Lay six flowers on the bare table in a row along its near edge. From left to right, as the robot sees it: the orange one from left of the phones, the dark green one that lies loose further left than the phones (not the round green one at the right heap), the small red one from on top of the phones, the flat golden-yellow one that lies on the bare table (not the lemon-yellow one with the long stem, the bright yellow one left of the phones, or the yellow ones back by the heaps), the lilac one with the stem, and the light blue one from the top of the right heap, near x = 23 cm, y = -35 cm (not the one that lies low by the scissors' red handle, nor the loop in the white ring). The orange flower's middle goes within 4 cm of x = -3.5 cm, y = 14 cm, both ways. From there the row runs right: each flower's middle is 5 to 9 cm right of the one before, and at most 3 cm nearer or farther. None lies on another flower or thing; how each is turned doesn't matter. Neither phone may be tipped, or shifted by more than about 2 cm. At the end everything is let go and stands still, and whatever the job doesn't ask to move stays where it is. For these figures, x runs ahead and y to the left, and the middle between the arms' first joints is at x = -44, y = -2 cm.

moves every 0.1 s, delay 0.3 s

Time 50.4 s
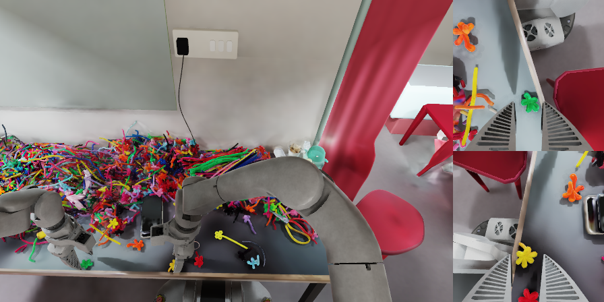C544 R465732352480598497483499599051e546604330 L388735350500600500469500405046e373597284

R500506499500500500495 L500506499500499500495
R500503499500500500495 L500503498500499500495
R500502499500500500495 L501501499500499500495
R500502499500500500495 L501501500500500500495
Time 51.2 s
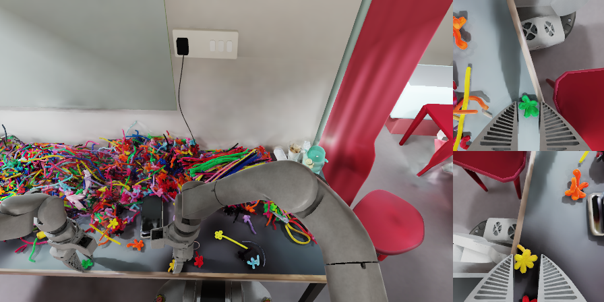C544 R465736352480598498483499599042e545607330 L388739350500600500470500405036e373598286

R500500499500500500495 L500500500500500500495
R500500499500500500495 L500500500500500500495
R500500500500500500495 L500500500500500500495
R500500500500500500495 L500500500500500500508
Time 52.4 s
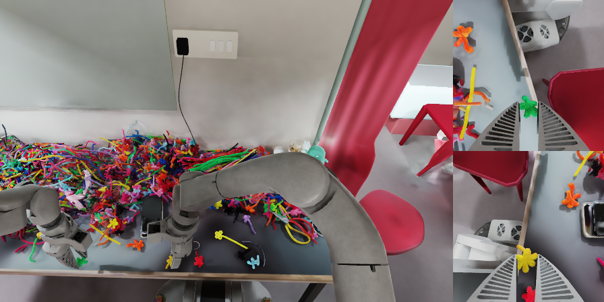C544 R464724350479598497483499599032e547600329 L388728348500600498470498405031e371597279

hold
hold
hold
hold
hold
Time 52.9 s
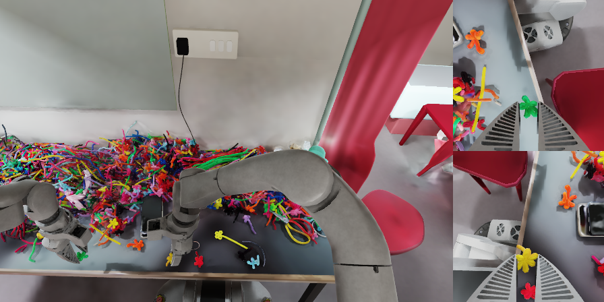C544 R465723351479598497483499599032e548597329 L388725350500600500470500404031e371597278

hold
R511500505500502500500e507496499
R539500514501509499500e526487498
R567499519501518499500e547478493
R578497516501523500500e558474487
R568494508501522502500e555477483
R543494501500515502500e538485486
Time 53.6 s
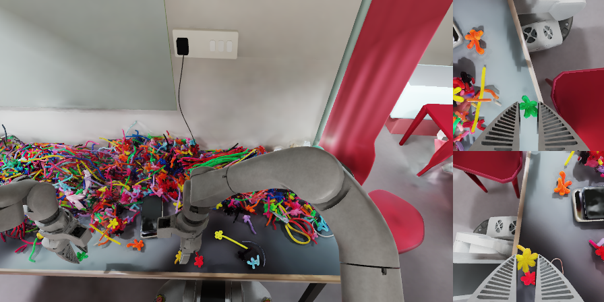C544 R476723354481598499492499600032e554594328 L388725350500600500470500405031e371597278

R516495500500506502500e517493493
R502497501
hold
hold
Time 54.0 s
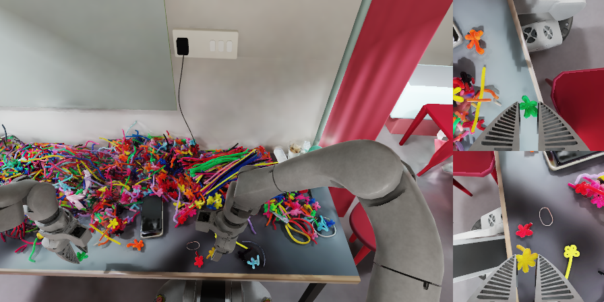C544 R499723355480598504517499599032e572587323 L388725350500600500470500405031e371597278

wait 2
R501515500
R501530501
R500532498
R499526497
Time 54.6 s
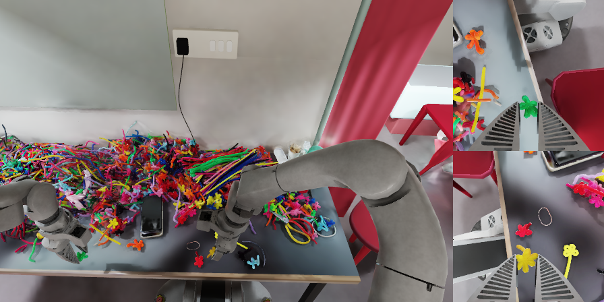C544 R500723356479598505518499598032e572587322 L388725350500600500470500405031e371597278

R500519498
R500514499
R500510499
R500508499
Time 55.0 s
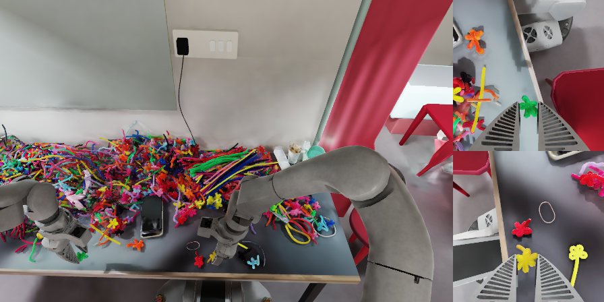C544 R500733356479598505518499598032e572593325 L388725350500600500470500405031e371597278

R500505499500500499515
R500503500500500499515
R501502499500500500510
R501502498
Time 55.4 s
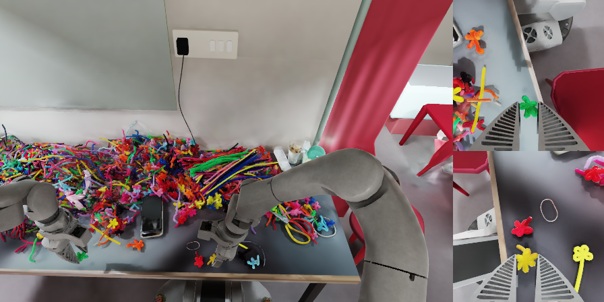C544 R499736356479598505518499598035e571595326 L388725350500600500470500405031e371597278

R501502499
hold
hold
R501494500
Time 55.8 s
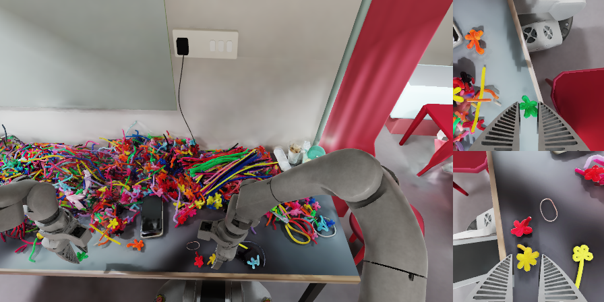C544 R500736356480598505518499598046e571596326 L388725350500600500470500405031e371597278

R501486500
R504465500
R505448499
R502463502
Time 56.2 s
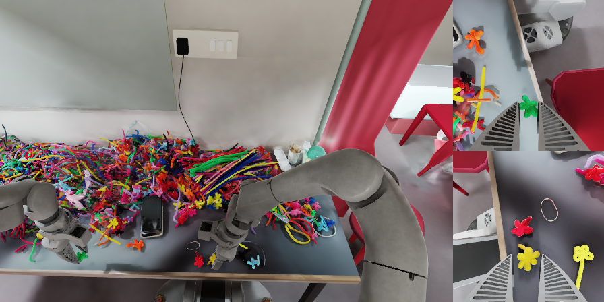C544 R500735355480598505518499598046e571594325 L388725350500600500470500405031e371597278

R500485503
R499497499
R499498499
R499498499
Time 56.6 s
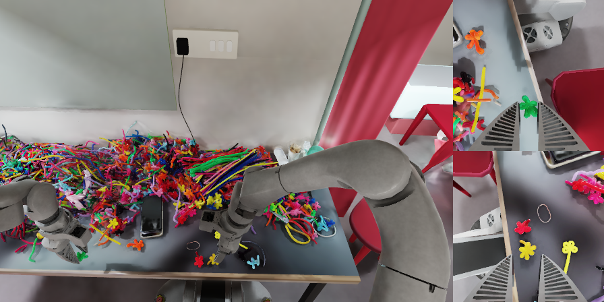C544 R501722356480598505518499598046e574586322 L388725350500600500470500405031e371597278

R499498499
hold
hold
hold
hold
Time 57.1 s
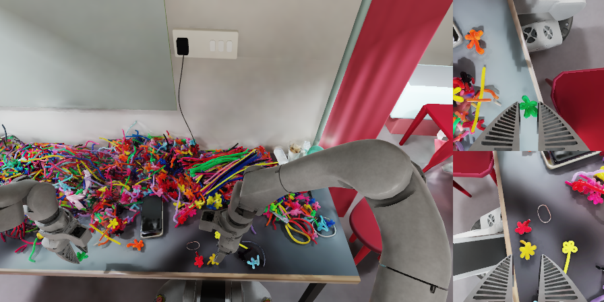C544 R501722355480598505518499598046e574586321 L388725350500600500470500405031e371597278

R504502508499503500500e500501500
R517508528498512502500e503503500
R537514554498521504500e508506500
R551513574501525505500e511508500
R560507583504525505500e511508500
R559501576506520504500e509507499
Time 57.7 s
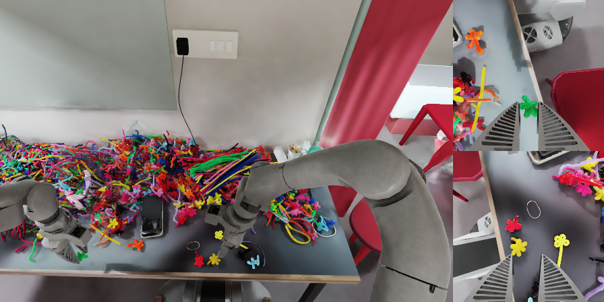C544 R507723363479598505530501596046e575586321 L388725350500600500470500405031e371597278

R541498551505512503500e506505500
R516499521502504501500e502502500
R503502504
R501503499
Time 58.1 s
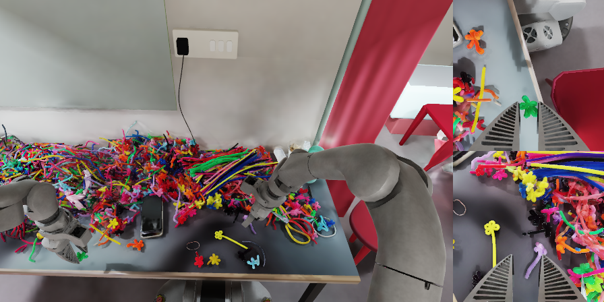C544 R531725392476596517558500582046e579588321 L388725350500600500470500405031e371597278

R501503499
R501503499
R501503499
hold
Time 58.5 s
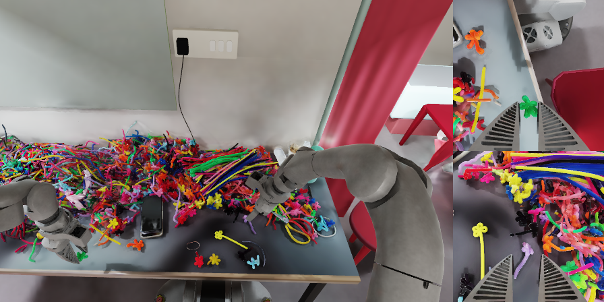C544 R533725395476595519560499580046e579589321 L388725350500600500470500405031e371597278

hold
hold
hold
L501497504e501497502
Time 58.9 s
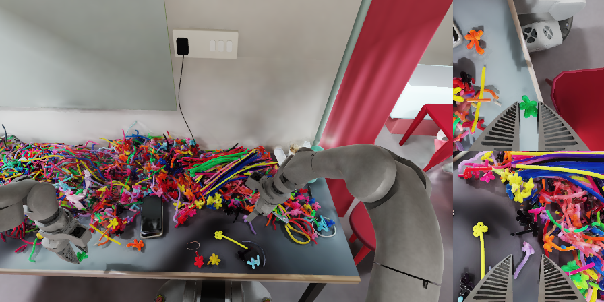C544 R533725395476595518560500580046e579589321 L388725350500600500470500405031e371596278

L506488516503498501500e505488509
L516481528504495501500e511477519
L530474543506495502500e519470531
L547479543505496502500e528470542
L568490536503498502500e537474550
L586502523e545481556
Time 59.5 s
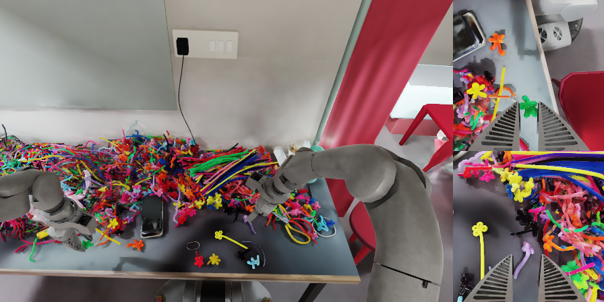C544 R533725395476595518559499580046e579589321 L394718360500600506475506403031e375591283

L600517502497502501500e551491558
L603528480494504500500e553501554
L597533461492505501500e551510548
L582532452491506502500e546514539
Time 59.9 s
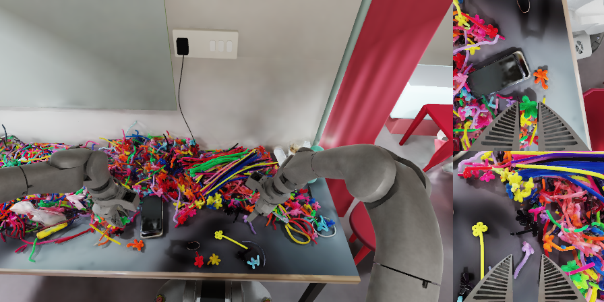C544 R533725395476595518559499580046e579589321 L425712376500599512478512403031e389581302

L561527452492505502500e537514528
L535518466495503501500e522510516
L512509484498502501500e509505506
L501503495
